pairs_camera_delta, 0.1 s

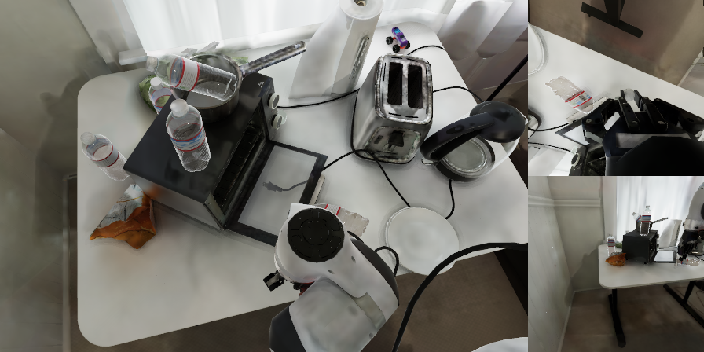R 60 200 720, 0 38 93, -83 52 -22, 27. Camera 856, 0 -41 -91

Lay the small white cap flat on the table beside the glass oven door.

position x=-45 y=+10 z=-5 rotation rx=-1.7 ry=+0.1 rz=-1.0 grip=-27
